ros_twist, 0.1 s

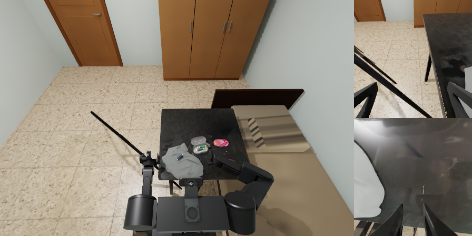R 372 -210 51, 3 1 -100, 17 -99 0, 28. L 441 241 70, 93 2 -38, 2 -100 -2, 99. Camera -98 65 1167, 63 -2 -78, -2 -100 1

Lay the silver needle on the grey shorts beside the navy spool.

right_twist: {linear: {x: -0.013, y: 0.003, z: -0.045}, angular: {x: 0.07, y: 0.13, z: -0.07}}
right_gripper: {position: 0.027}
left_twist: {linear: {x: 0.000, y: 0.000, z: 0.000}, angular: {x: 0.00, y: 0.00, z: 0.00}}
left_gripper: {position: 0.100}
